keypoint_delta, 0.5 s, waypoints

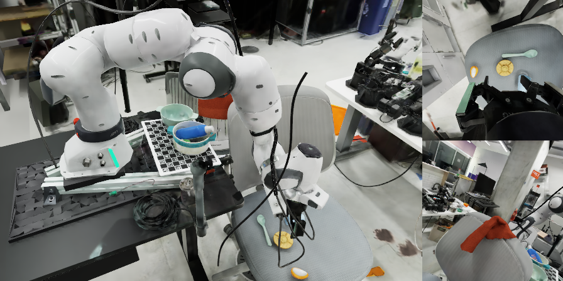R 271 908 639, -3 100 -6, -10 5 99, 89. Camera 849, 0 63 78, 100 0 0

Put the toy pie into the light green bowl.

R494494509520505514494494510
